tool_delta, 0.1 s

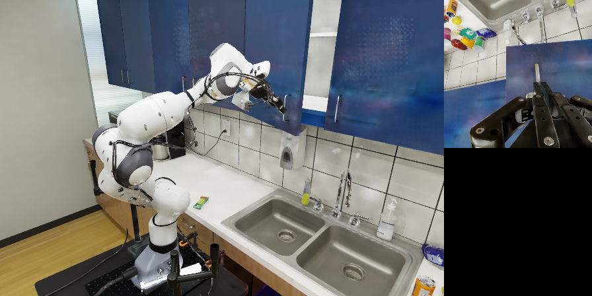R 235 225 1038, 73 64 23, -29 0 96, 5. Camera 1081, 0 35 94, 100 0 0

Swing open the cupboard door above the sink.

R554508432502496502495
